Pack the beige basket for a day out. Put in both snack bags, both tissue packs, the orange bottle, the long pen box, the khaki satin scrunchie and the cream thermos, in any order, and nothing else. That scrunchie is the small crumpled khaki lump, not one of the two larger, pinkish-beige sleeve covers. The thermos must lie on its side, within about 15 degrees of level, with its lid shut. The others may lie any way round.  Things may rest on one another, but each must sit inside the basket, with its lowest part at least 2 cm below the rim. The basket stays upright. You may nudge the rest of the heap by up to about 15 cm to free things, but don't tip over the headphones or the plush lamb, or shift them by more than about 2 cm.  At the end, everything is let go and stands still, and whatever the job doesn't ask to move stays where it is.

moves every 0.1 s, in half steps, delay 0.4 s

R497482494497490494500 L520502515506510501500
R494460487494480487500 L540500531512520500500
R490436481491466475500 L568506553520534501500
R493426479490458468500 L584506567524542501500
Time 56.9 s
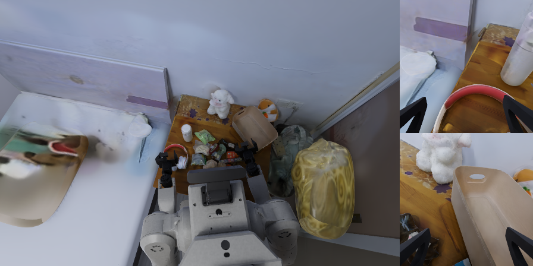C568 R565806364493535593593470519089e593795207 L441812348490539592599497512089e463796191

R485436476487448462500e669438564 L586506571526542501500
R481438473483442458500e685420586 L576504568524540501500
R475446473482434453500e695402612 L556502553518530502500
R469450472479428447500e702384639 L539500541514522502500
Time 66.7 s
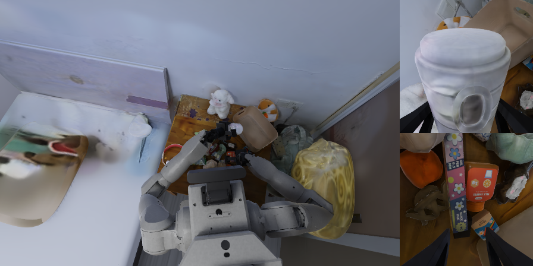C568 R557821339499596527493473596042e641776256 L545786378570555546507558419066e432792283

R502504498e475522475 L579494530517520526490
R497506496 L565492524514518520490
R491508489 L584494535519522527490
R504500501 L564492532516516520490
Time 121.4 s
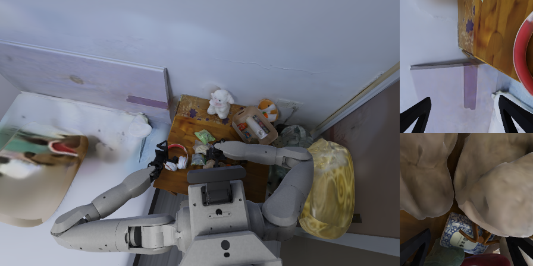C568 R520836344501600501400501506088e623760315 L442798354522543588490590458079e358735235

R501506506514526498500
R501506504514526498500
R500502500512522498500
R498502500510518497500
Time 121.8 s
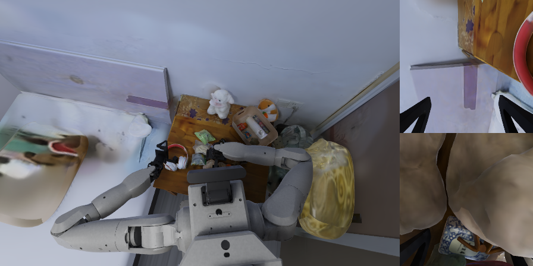C568 R521839345502600504401501513088e622761314 L442798354522543588490590458079e358735235

R498502500508516499500
R496504499506510499500
R498502500506506499500
R496502498
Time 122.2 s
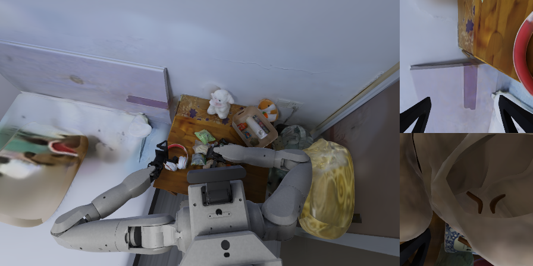C568 R522840347506599515405501532088e622763313 L442798354522543588490590458079e358735235

R497502496
R497504496
R499504496
R499504496
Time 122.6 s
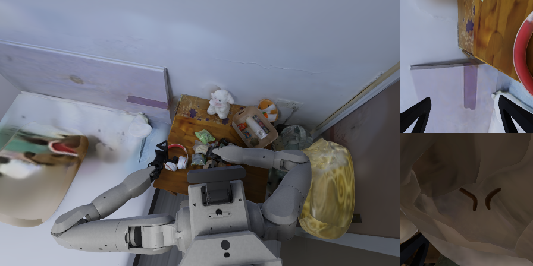C568 R522839348508598519407500538088e621764313 L442798354522543588490590458079e358735235

R499504496
hold
hold
hold
hold
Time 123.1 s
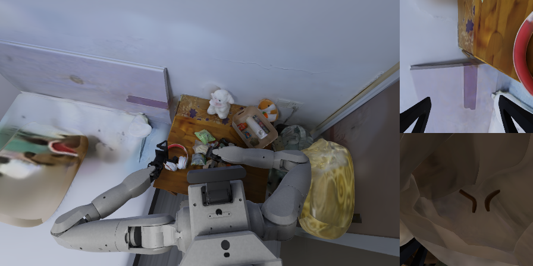C568 R522840347508598518407500537088e621765312 L442798354522543588490590458079e358735235

hold
R500500500500500500494 L500500500500500500506
R500500500500500500494 L500500498500500500506
R500500502500502500489
R500500502500500500489
R500500500498500500489
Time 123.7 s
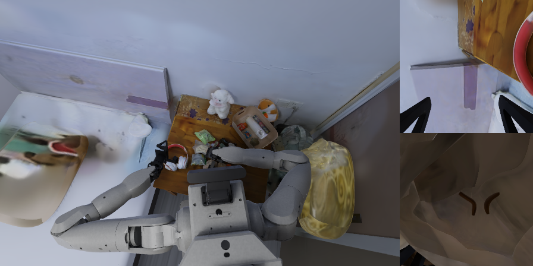C568 R522840347508598518407500537087e621765312 L442798354522543588490590458082e358735235

R500498500500500500489
R500498500500500500489
R502500500500500500489
R502500500500500500489
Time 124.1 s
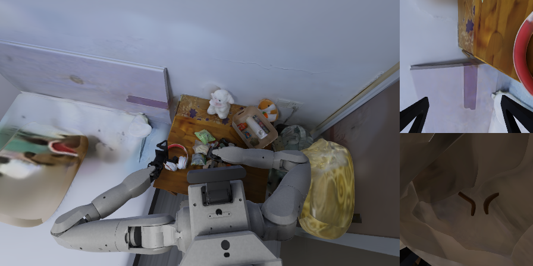C568 R521840347508598518407500538072e621765312 L442798354522543588490590458085e358735235

R500500500500500500494
R500500500500500500494
R518494488500500500494 L515506496496498501500
R535488476500500500505 L530514490490498501500
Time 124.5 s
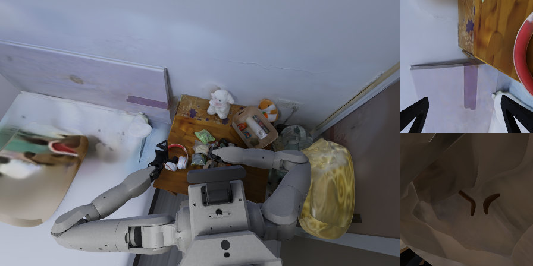C568 R521840347508598518407500538065e621765312 L442798354522543588490590458085e358735235

R540460475 L546518484486496498500
R538440483 L551518482486496498500
R522398499500504500500 L559520481484494500500
R512368516 L567524478480494499500
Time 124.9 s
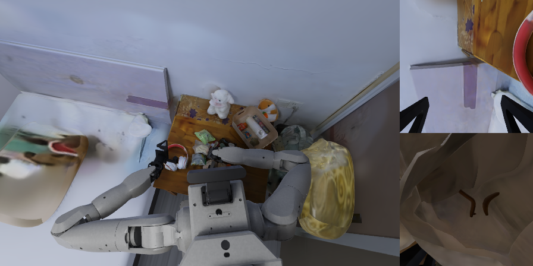C568 R522839346507598518407500537065e622764312 L443799354521545587490590457085e359736235

R521358543506512503500 L577524478480494497500
R538368553506520503500 L581522478480494497500e546582522
R569412573502534500500e543428512 L579524478478492497500e552584523
R591448594502542498500e546430502 L582526476478492495500
